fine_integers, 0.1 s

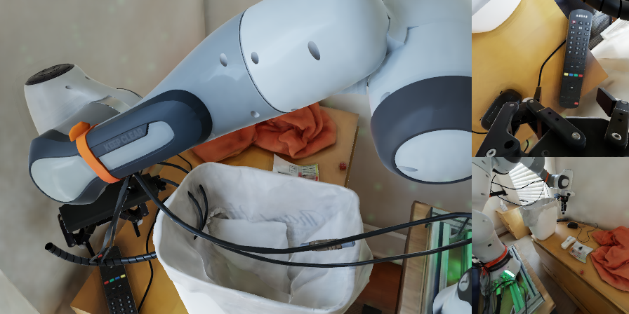R 657 178 115, -14 12 -98, 58 81 2, 83. Camera 289 441 744, 29 -64 -71, -91 -41 0
65712,17768,11543,-9069,-28263,-1082,8323

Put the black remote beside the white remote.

66238,20331,6997,-10786,-28041,-520,8359
